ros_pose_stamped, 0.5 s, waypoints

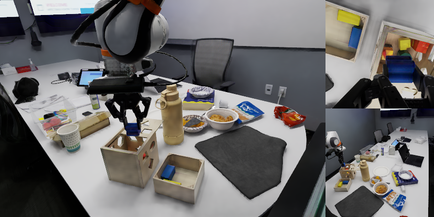R 527 290 206, 1 -1 -100, 76 65 0, 39. Camera 68 550 495, 69 -59 -42, -68 -73 -9
pose: {position: {x: 0.5274, y: 0.2895, z: 0.2061}, orientation: {x: 0.420, y: 0.908, z: -0.002, w: 0.005}}
gripper: {position: 0.0393}

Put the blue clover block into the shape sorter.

pose: {position: {x: 0.5589, y: 0.3150, z: 0.1935}, orientation: {x: 0.524, y: 0.852, z: 0.000, w: -0.002}}
gripper: {position: 0.0001}
